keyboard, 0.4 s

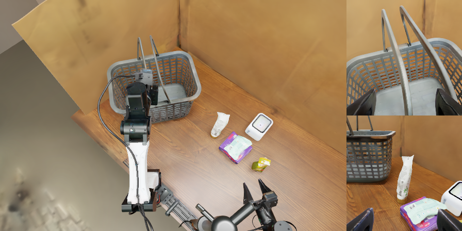R 291 902 150, -24 4 97, 97 1 24, 60. L -117 695 486, 2 37 93, 99 10 -6, 54. Camera 1150, -2 89 45, 100 2 0

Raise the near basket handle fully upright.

L> f1
